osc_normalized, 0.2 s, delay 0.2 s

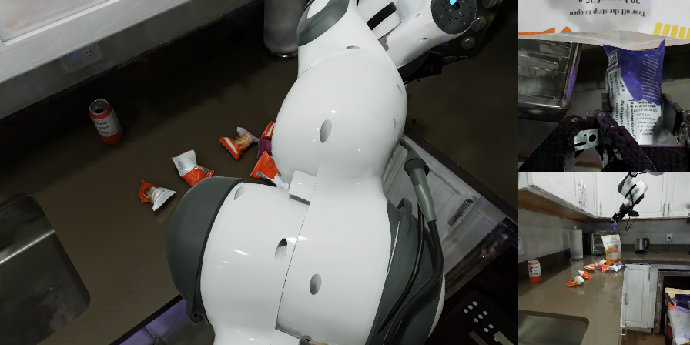R 543 -514 359, 69 -25 -68, 27 96 -8, 50. Camera 1 7 911, 50 -25 -83, -46 -89 0

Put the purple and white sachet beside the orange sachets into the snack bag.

[0.000, 0.000, 0.000, 0.000, 0.002, 0.004, 0.77]
